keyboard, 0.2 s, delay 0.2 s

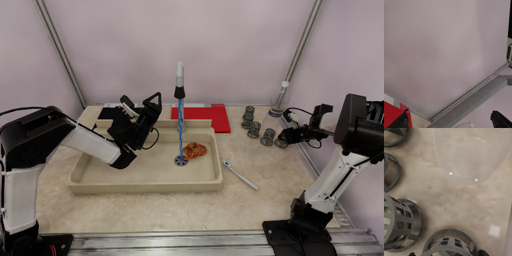R 443 583 616, -24 75 62, 94 0 35, 44. L -127 387 589, 30 -34 89, 34 -83 -43, 77. Camera 638, 2 66 75, 100 -2 0

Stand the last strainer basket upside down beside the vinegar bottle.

R> x44 L> w1
